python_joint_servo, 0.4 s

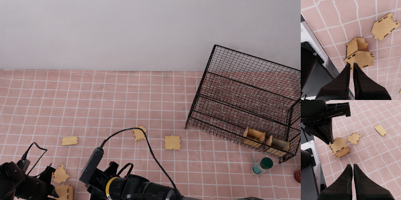R joints 69 105 -75 0 21 5, 163 176 147, 19 62 -76, 91 -39 -9, 4. L joints 20 68 -32 -15 67 -47, 136 293 94, -6 -25 -97, 96 -29 1, 4. Camera 18 8 939, 47 0 -88, 0 -100 1
right.servo_j([1.207, 1.838, -1.311, -0.002, 0.373, 0.093])
right.gripper.move(0.004)
left.servo_j([0.343, 1.187, -0.564, -0.267, 1.175, -0.821])
left.gripper.move(0.004)

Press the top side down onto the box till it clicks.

right.servo_j([1.280, 2.003, -1.435, -0.003, 0.246, 0.007])
right.gripper.move(0.003)
left.servo_j([0.353, 1.200, -0.550, -0.275, 1.179, -0.831])
left.gripper.move(0.003)
